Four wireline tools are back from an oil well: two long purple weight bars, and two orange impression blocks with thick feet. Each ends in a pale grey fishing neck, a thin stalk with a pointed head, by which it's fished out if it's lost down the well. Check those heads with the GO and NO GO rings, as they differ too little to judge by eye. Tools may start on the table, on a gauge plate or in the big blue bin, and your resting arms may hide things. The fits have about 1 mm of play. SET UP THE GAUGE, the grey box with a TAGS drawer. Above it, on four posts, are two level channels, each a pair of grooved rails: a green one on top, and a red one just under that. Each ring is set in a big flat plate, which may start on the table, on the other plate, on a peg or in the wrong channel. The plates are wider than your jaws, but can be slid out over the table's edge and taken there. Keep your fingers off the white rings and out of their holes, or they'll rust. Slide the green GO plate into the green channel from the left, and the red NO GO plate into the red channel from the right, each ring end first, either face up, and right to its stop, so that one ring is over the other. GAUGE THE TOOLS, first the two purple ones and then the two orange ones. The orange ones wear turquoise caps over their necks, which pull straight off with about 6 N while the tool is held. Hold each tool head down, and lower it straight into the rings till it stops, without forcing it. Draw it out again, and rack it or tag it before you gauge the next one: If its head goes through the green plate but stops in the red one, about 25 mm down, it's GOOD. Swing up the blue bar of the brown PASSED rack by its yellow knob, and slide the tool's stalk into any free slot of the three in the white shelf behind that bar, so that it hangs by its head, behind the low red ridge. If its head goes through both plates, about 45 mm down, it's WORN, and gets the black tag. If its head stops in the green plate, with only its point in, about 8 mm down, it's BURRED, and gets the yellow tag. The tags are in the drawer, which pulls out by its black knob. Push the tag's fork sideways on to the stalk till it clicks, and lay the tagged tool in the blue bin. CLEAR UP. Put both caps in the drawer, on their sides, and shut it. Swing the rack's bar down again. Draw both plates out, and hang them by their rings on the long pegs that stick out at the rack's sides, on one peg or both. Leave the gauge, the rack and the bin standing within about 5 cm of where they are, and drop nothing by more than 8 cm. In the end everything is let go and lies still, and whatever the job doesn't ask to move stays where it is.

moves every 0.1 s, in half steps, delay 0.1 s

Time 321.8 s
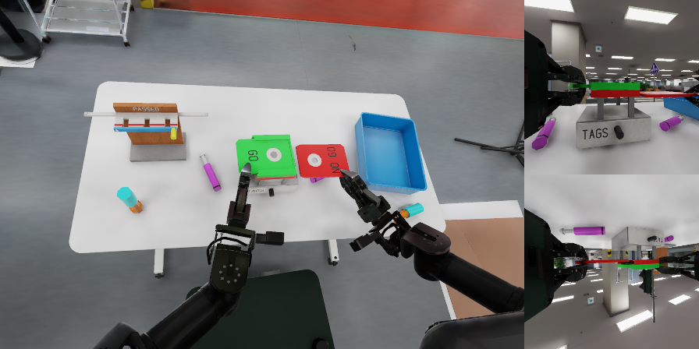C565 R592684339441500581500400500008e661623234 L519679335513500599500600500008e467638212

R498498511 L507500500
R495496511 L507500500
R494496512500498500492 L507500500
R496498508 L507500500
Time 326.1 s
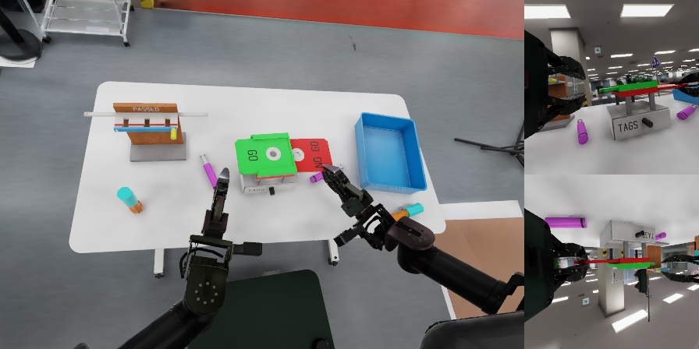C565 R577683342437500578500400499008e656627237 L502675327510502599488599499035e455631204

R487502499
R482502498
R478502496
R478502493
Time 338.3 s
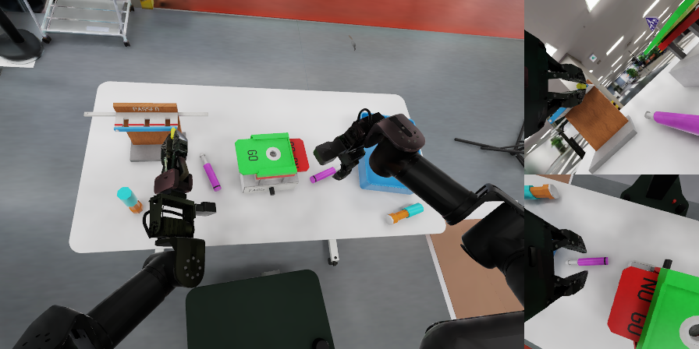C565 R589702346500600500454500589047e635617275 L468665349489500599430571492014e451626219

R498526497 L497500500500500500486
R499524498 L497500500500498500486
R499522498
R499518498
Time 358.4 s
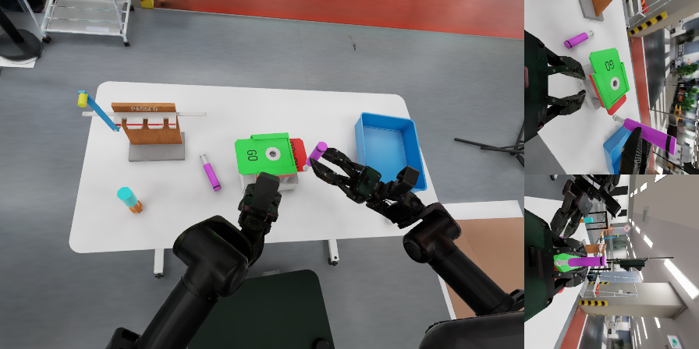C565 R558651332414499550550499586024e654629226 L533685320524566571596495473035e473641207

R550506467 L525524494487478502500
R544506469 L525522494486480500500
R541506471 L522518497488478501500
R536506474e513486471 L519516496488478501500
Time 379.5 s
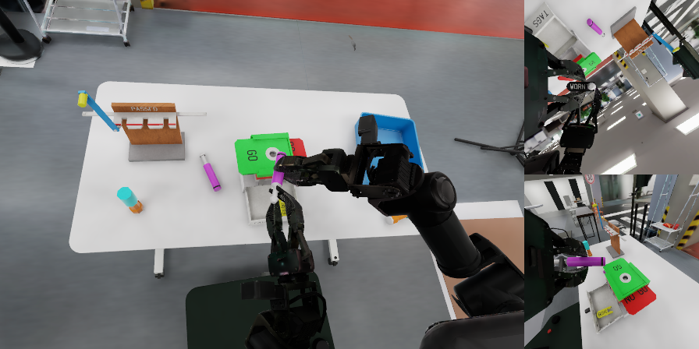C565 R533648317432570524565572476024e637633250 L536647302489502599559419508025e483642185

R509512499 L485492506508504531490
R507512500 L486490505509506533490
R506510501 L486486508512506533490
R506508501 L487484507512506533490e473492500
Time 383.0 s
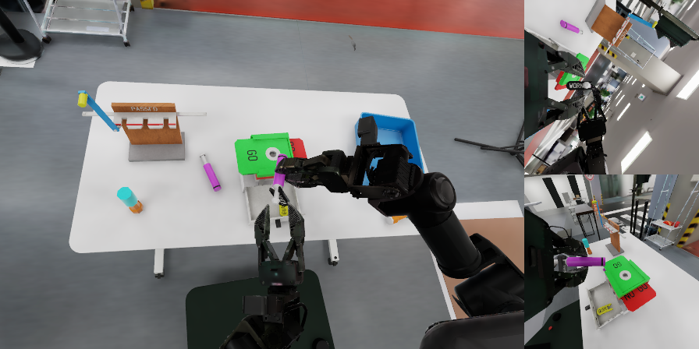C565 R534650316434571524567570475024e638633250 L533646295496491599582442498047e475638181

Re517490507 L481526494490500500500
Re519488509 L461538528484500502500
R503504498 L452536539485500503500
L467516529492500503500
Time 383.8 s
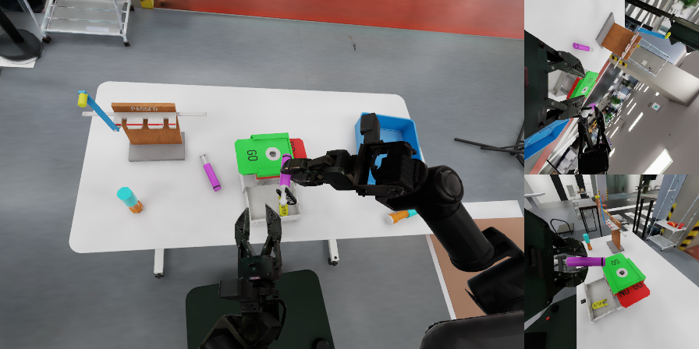C565 R539652319436573522572568483024e644629253 L522661300496510599582444509047e466635182

R548516530508492487490 L467514533492500503500e483494510
R554520528510486486490 L463530541485500503500e480492514
R567524538511486485490 L454532545483500504500
R545514529507492490490 L469512532492500503500
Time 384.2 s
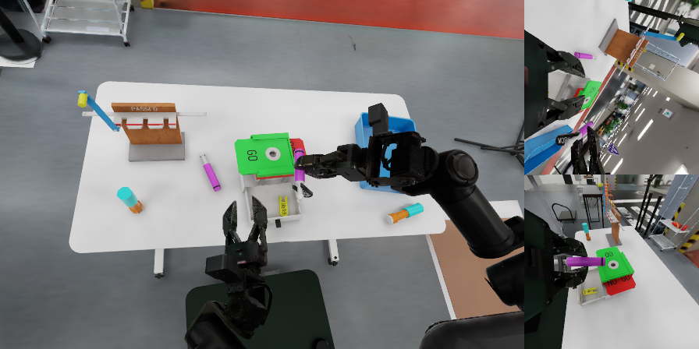C565 R549656324440577522578562495024e650622258 L515668307496521598583447515047e462633186

R545516529507492490490 L473508531492500503500
R554520530510486486490 L473524534484500502500
R571524540510486483490 L464522543485500503500
R544510527506492491490 L475506530492500503500
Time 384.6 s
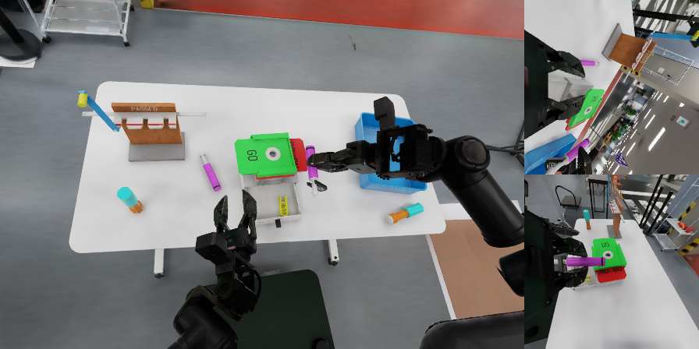C565 R559660329445581521584554507024e653617262 L510675312496532595584450520047e458632190

R546512526507494490490 L478506528491500504500
R555520529511486487490 L478520531485500503500
R569522539511486485490 L471516538485500503500
R545510529506494491490 L478506528492500503500
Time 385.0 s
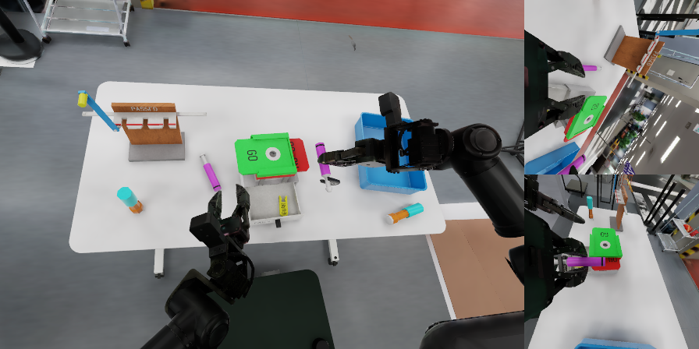C565 R569664334450584522587546518024e655613265 L506680317497542591585454525047e455631195

R543510526506492491490 L480504527492500503500
R555518529510486486490 L481516526485500503500
R568520540511488485490 L477512533483498504500
R543508529507492493490 L484502526491498504500
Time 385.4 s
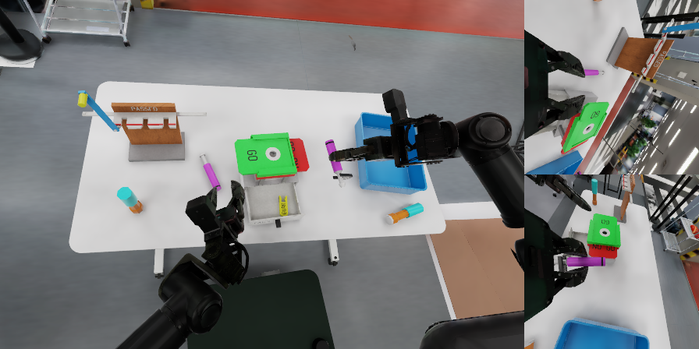C565 R579668340456587523588537529024e655609268 L503684321496552585586458529047e453630200

R543508526506492491490 L487498526492500503500
R556514531511488487490 L487512524484500502500
R566516537512486486490 L482508530485500503500
R542508521506492491490 L487496526494500502500
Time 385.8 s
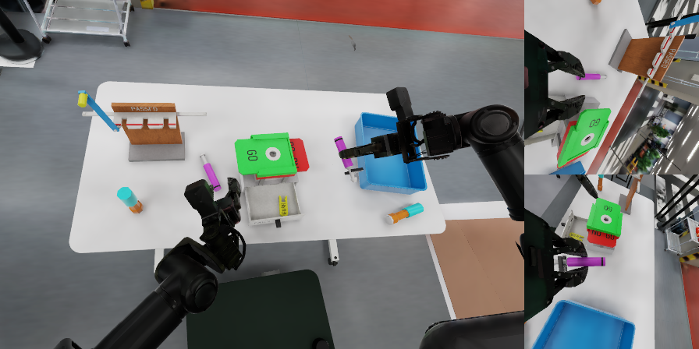C565 R589671346461589525588528539024e656606270 L500688324495561579587464534047e453630205

R541508523506492491490e517468507 L489500523491500501500
R554516530511486487490e522462507 L490510520484500502500
R573518537513486483490 L488504528485500503500e511504536
R543508523509490491490 L490496524492498503500e510506525
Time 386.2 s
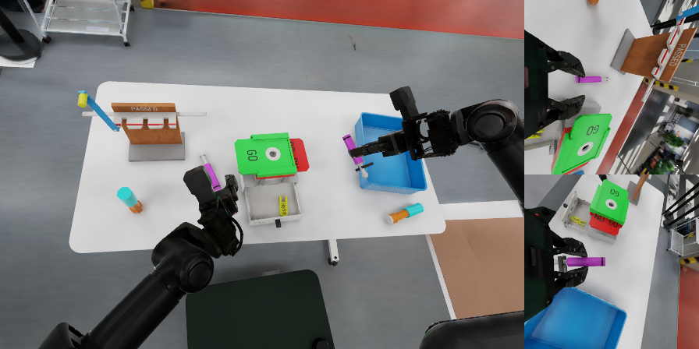C565 R599675351466590527586518548024e658601271 L498691327495569572588469537047e453629211

R542510521507490490490 L493498522491498501500
R555514529511486487490 L494506519482500503500
R563516534511484485490 L491502526482500503500
R566518531513482483490 L491498529484500502500
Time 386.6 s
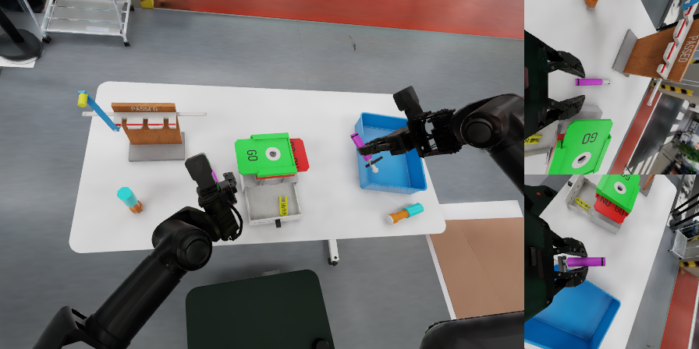C565 R609678356471591530582507557024e660598271 L497694329493577563588475540047e454629217

R565520532514482482490 L491502526481500504500
R559518524511486485490 L493498525485500503500
R556518524510482483490 L496496525482500503500
R565518530515478480490 L494504519475500503500
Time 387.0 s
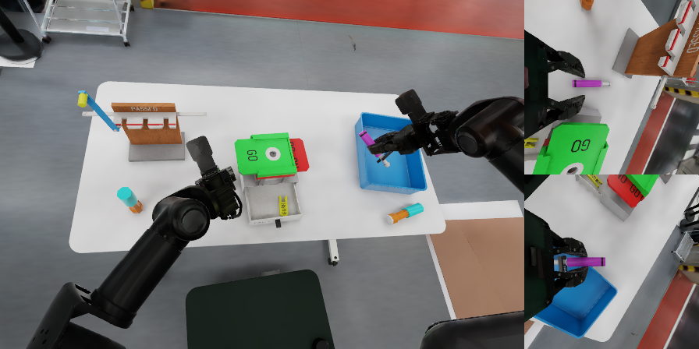C565 R620682363478591535573492567024e662595270 L495696331492586551589483543047e457628227

R548514520510486486490 L497496524487500502500
R548516515510486486490 L497496524485500503500
R553516526516478481490 L499506513473500504500
R562520522515476477490 L499500523475500503500
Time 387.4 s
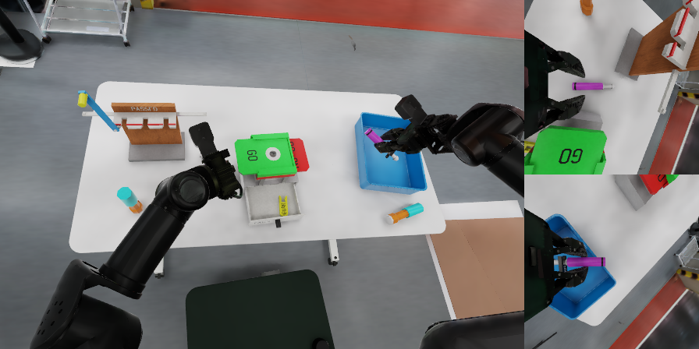C565 R629685368484589542561476575024e663594269 L494699332490593536589493545047e461626237

R562522517514476475490 L499496526478500503500
R553520516515474477490 L498494518487500502500
R552518514515476477490 L503490515
R546528506510482480490 L502496506
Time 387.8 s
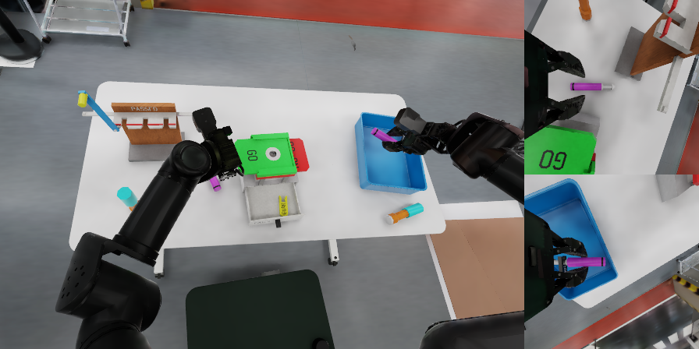C565 R639688374490585551541457580024e665595268 L494699335488597523589500545047e466622248

R535534504508484484490 L502498503
R522540499504492492490 L502498503
R511542495 L502496503
R508538494 L502498503
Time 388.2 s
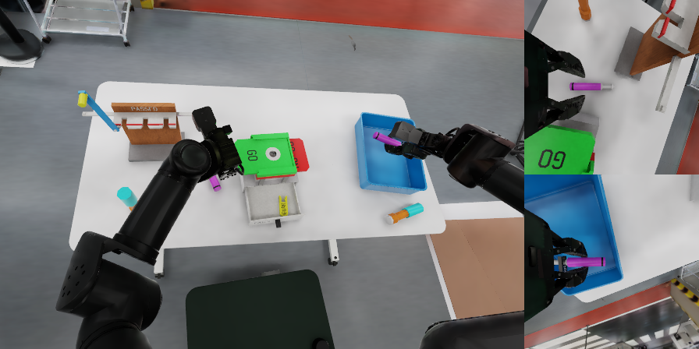C565 R644695376493583555530449581024e664597267 L494699335488597523589500545047e466622248

R508534497
R509530496 Le491490504
R508526497 Le488490504
R509524496 L491498501
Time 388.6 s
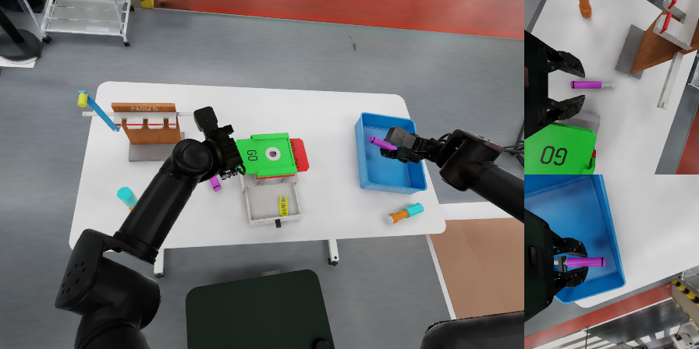C565 R644701375493583555530449581024e661600268 L495699335489597523589500545047e466621248

R508520497e492516496
R509514496e497514495
R507512495
R508512497
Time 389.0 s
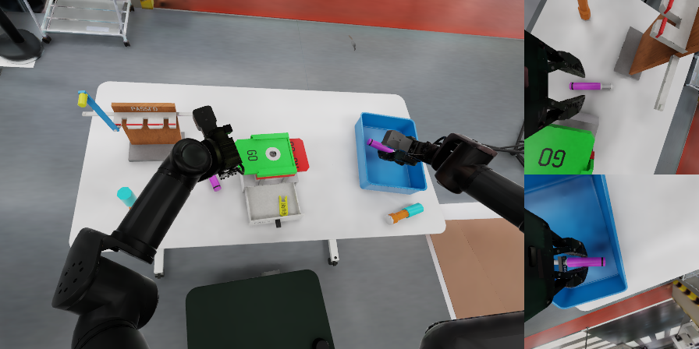C565 R644705375493583555530449581024e659603268 L494699336488597523589500545047e465621249

R506508498
R507508500
R507510500
R509506499 Le492490503
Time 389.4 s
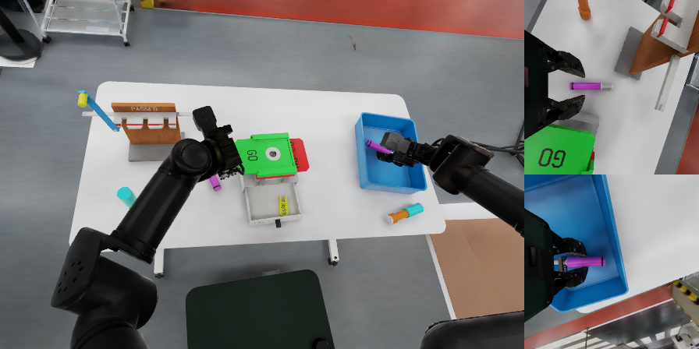C565 R644707375493583555530449581024e658604268 L494699336488597523589500545047e465620249

R508502497 Le492490503
R508502497 L497498502
R508502497
R508502497
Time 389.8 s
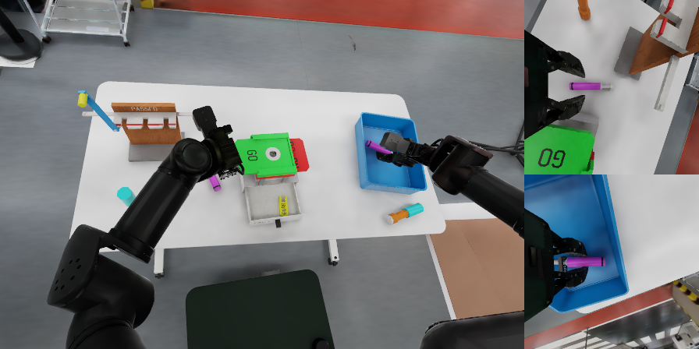C565 R644708376493583555530449581024e658605269 L494699336488597523589500545047e464619249

R508502497
R507502495
R507502495
R505500497
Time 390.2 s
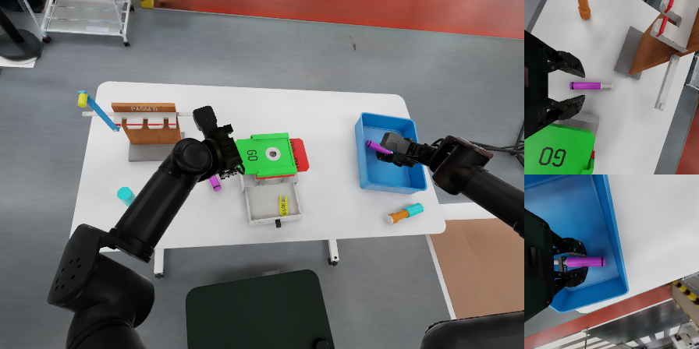C565 R644708375493583555530449581024e658605269 L494699336488597523589500545047e464619249

hold
hold
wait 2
R500500500500500500518 L497512500
R500500500500500500518 L496526501500502500500
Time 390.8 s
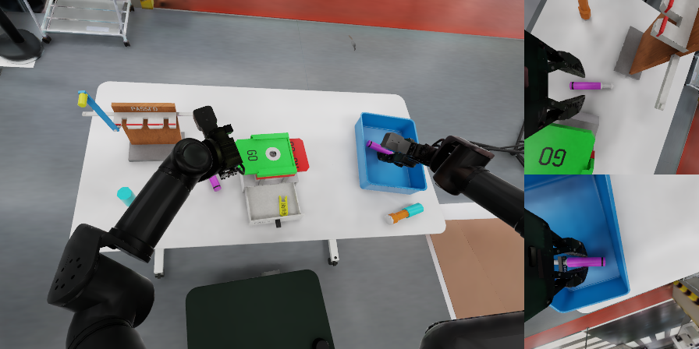C565 R645708375493583555530449581024e658605268 L494699336489597523589500545047e464619249

R500500500500500500515 L494530502
R499504498498500501507 L498528501
R499488488 L501522504
R501472477 L502522503
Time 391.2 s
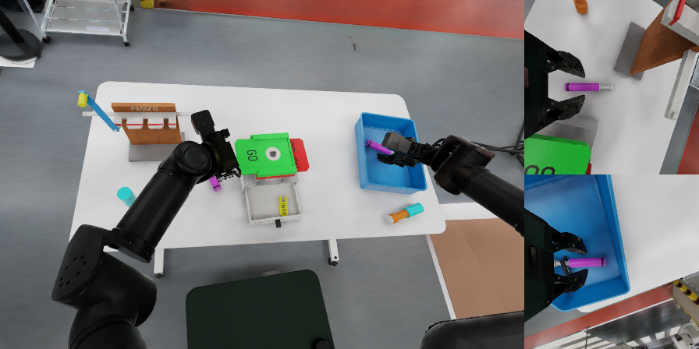C565 R645707375493583555530449581039e659604268 L492705336489597523589500545047e465619250

R503460483 L502520503
R501456494 L502518503
R497456502 L502516503
R497458507 L502514503
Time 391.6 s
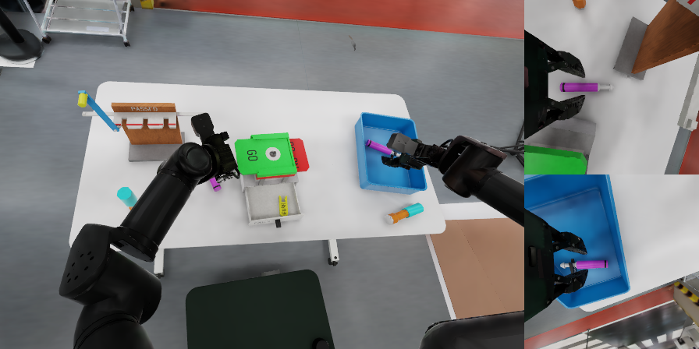C565 R646702370494584553530451582040e664600265 L492709337489597523589500545047e467620251

R497460510 L502514503
R498462511 L502512503
R498466511 L503506500
R500470510 L503502500
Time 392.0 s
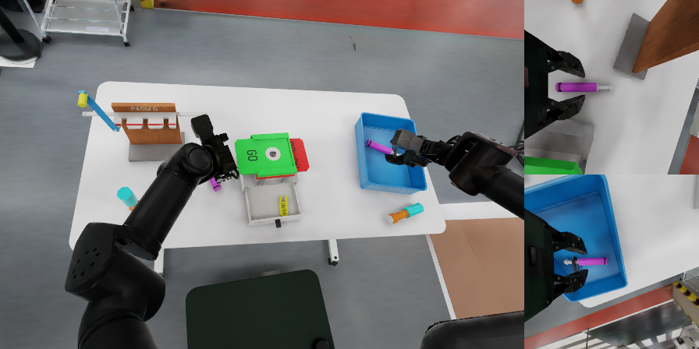C565 R645696370493584553530451582040e666597264 L492711338489597523589500545047e468620252

R499476508
R499478508 L504500499
R498476511 L504500499
R498480511 L504500499
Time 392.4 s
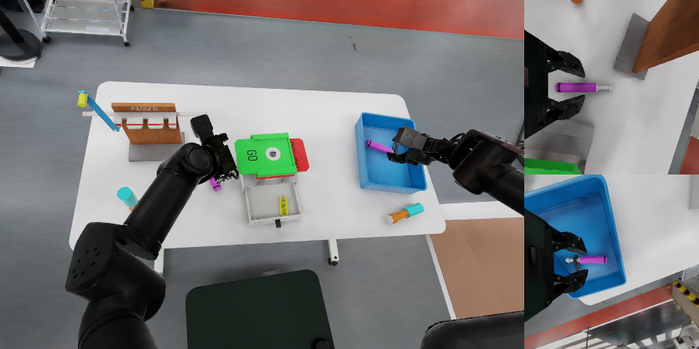C565 R645693370493584553530451582040e668595263 L492711338489597523589500545047e468620252

R498478511 L504500499
R499478508
R500480510
R499486508
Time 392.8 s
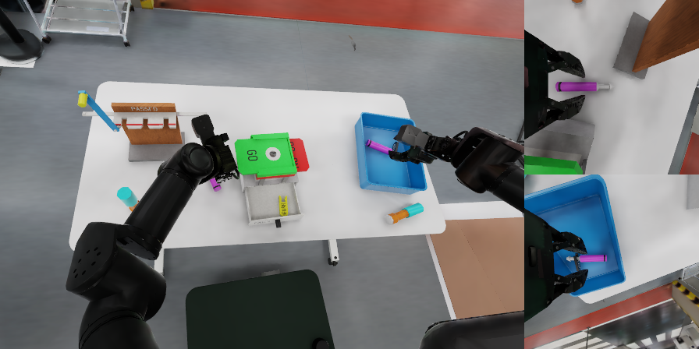C565 R645691370493584554530450582040e668594263 L492711338489597523590500544047e469620252

R499490508
R499490508
R499490508
R499490508
R499492508
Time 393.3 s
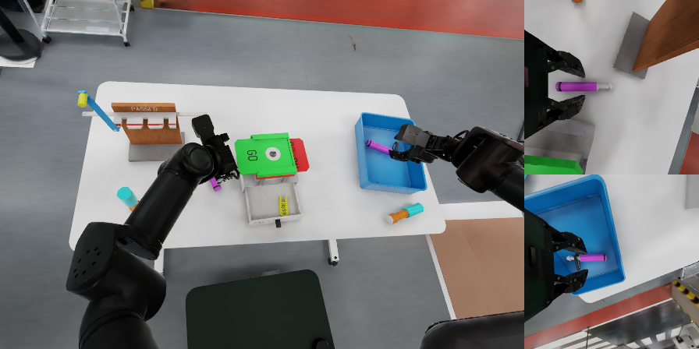C565 R645690370493584554530450581040e668594263 L492711338489597523590500544047e469620252

R499494506
R500498503
hold
L500500500500500500460
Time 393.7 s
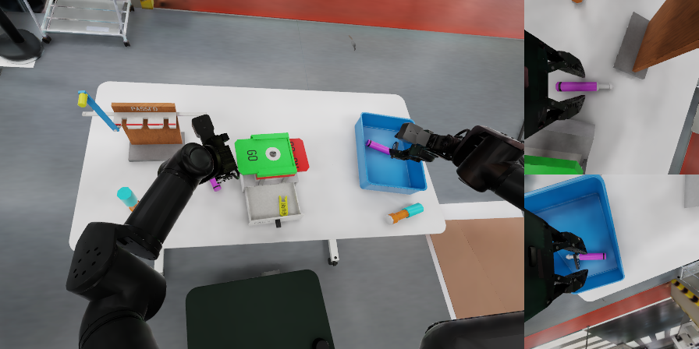C565 R645690371493584554530450581040e668594263 L492711338489597523590500544047e469620252

L500500500500500500460
L500500500500500500462
L500500500500500500477
L500500500500500500477
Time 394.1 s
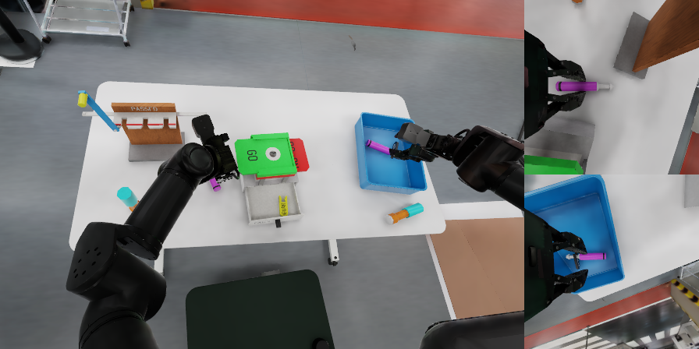C565 R645690371493584554530450581040e668594263 L492711338489597523590500544024e468620252

L500500500500500500477
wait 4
R475490486500498503500 L503472500501506502490
R449480473500498507500 L503444500503510500490
R437474466500498510500 L503426508506510501490
R459482477497498507500 L494446509506506501490
